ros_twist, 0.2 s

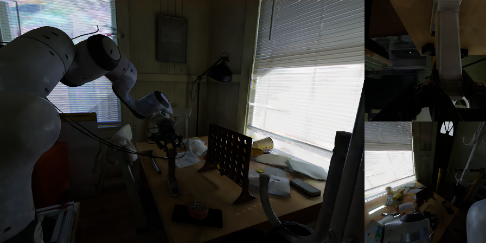R 457 292 128, -16 -82 -55, 98 -19 0, 32. Camera 188 -392 430, 41 89 -21, 91 -42 2

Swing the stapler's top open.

twist: {linear: {x: -0.002, y: 0.000, z: 0.001}, angular: {x: 0.00, y: 0.00, z: 0.00}}
gripper: {position: 0.000}
